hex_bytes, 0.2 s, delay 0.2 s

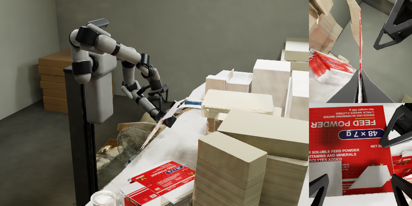R 40 614 1661, 31 95 -1, 37 -11 92, 84. L 64 699 1715, 0 -49 -87, -81 -51 28, 3. Camera 841, 0 34 94, 100 0 0

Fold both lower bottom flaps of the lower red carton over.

80177F7AA8707EF792AD781C7C57AF8C37FC738FFF
